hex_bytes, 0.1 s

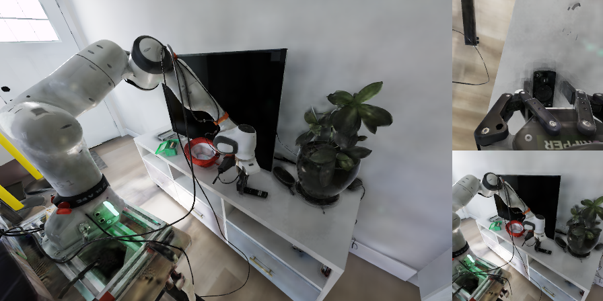R 39 617 594, -6 100 3, 39 0 92, 61. Camera 633, -4 54 84, 100 8 0

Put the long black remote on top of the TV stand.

8048048018008008003DA
